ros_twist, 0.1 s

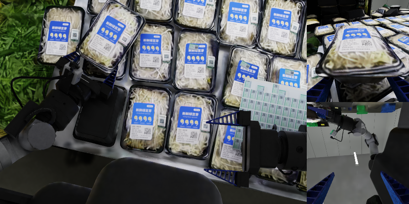R 219 -121 274, -14 99 0, -99 -14 0, 103. L 407 197 99, 91 -33 -25, -34 -94 1, 103. Camera 143 -12 1122, 17 4 -98, 21 -98 0

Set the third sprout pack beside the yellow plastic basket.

right_twist: {linear: {x: 0.000, y: 0.000, z: 0.000}, angular: {x: 0.00, y: 0.00, z: 0.00}}
right_gripper: {position: 0.103}
left_twist: {linear: {x: 0.031, y: -0.007, z: 0.002}, angular: {x: 0.04, y: -0.02, z: -0.02}}
left_gripper: {position: 0.103}
